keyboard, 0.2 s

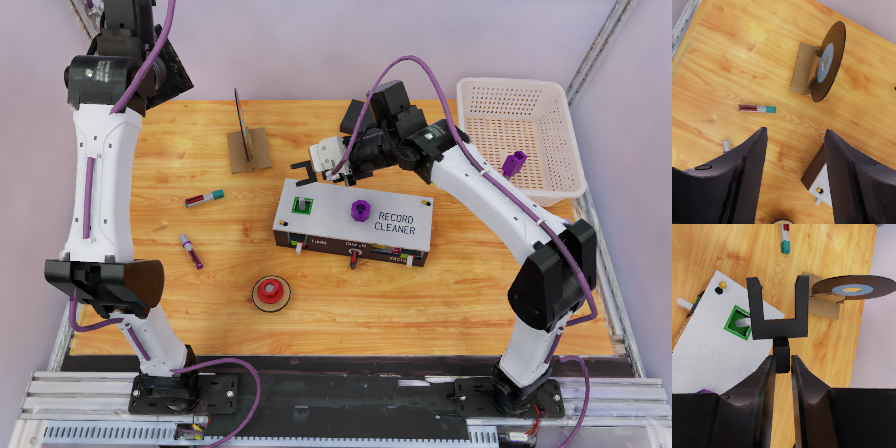R -20 710 527, -84 53 11, -24 -55 80, 12. L -286 590 605, -19 61 77, 90 -21 39, 44. Camera 974, 0 87 50, 100 0 0

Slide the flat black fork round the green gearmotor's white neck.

R> a3 f4 s6 i11 q9 j7 x12 L> d42 r2 s24 e11 l3 x4
